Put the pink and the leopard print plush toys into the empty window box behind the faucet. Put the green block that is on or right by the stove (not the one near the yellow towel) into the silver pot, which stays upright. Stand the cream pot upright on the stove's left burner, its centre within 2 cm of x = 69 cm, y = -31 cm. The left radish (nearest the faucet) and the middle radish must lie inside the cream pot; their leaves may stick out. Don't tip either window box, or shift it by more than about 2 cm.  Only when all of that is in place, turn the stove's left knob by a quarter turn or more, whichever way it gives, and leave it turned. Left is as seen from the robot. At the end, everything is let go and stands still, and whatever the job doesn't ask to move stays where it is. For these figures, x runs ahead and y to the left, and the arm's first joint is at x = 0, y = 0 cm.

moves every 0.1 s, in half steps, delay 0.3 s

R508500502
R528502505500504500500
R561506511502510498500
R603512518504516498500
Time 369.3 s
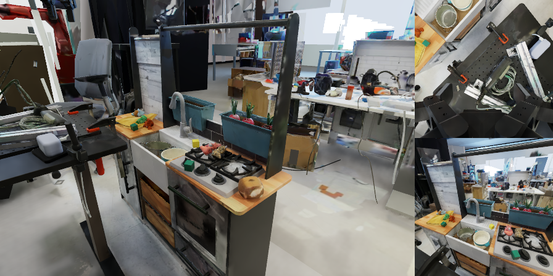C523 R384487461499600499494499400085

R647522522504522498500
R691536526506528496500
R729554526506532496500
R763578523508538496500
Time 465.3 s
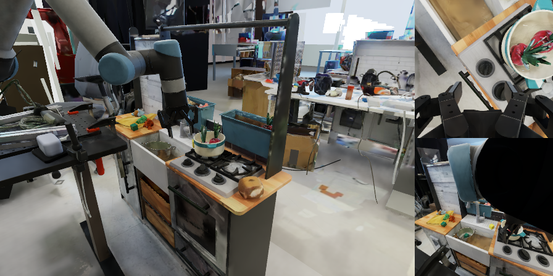C523 R479579441509599508598490515060

hold
hold
hold
hold
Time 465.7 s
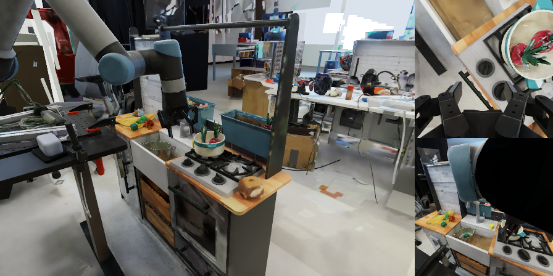C523 R479579441509599508598490515060

done
